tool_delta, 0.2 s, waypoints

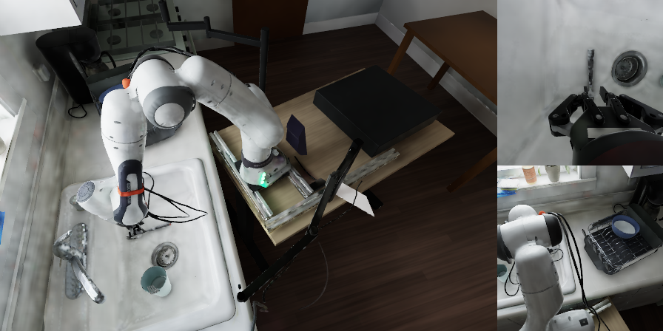R -444 1044 408, 15 99 5, 39 -1 -92, 36. Camera 922, 0 82 57, 100 0 0

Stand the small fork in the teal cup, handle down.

R497501511502502500501
